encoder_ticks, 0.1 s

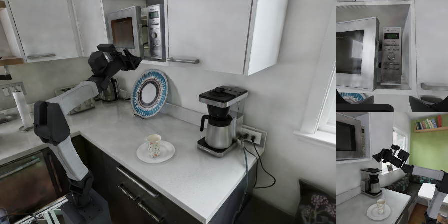R joints 16 77 86 18 13 -7, 420 76 541, 89 2 45, 2 -100 0, 74. Camera -212 -673 657, 70 60 -38, 64 -76 -3
2232,2925,3032,2255,2200,1968,74

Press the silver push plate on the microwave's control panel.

done
